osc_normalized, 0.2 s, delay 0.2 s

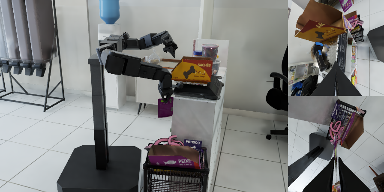R 477 -381 62, 3 18 -98, 26 -95 -17, 11. L 553 155 217, 32 -66 -67, -82 16 -55, 0. Base. Camera 414 -1936 659, -4 94 -34, 100 4 0

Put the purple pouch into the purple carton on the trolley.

[0.078, -0.243, -0.177, 0.043, -0.010, -0.214, 0.89, 0.000, 0.000, 0.000, 0.000, 0.000, 0.000, 1.00, 0.000, 0.000, 0.000]
